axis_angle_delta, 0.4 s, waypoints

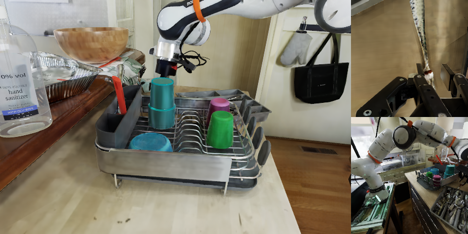R 767 -78 60, 3 27 -96, -25 93 26, 28. Camera 422 630 405, 33 -83 -44, -92 -39 4

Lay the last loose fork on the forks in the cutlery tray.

position: 0.7 0.7 -1.9; rotation: 0.32 0.00 0.95 11.0; gripper: 3.2
